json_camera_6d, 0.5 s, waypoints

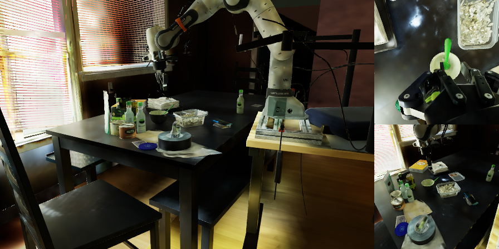R -138 -216 1565, 16 93 34, 45 24 -86, 39. Camera 427, 0 -96 -27
{"arm": {"position": [-0.138, -0.216, 1.565], "rotation": [0.881, -0.287, 0.377, 0.447, 0.238, -0.862], "gripper": 0.039}}

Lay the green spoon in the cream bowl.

{"arm": {"position": [-0.145, -0.269, 1.545], "rotation": [0.888, -0.132, 0.440, 0.459, 0.239, -0.856], "gripper": 0.038}}
